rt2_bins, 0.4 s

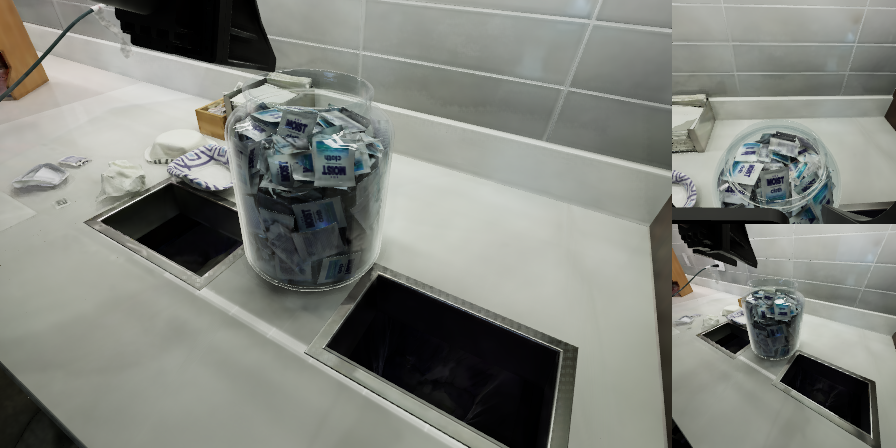R 412 -286 313, 95 -1 -33, 0 -100 2, 67. Camera 169 -568 406, 64 45 -62, 58 -81 2

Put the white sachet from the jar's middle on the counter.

0 128 128 128 128 128 128 21
